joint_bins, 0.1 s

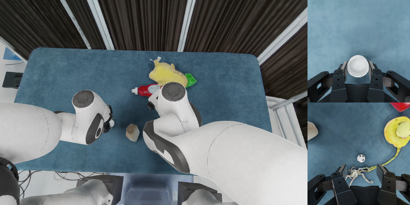R joints 30 -3 -2 -156 0 153 -66, 357 -64 100, -1 0 -100, 75 -66 0, 56. L joints 10 0 -14 -167 0 167 -139, 338 221 44, 0 0 -100, 100 -3 0, 38. Camera 154 -30 863, 36 4 -93, 8 -100 -1

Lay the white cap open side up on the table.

128 128 128 128 127 128 129 169 128 128 128 128 129 128 128 0
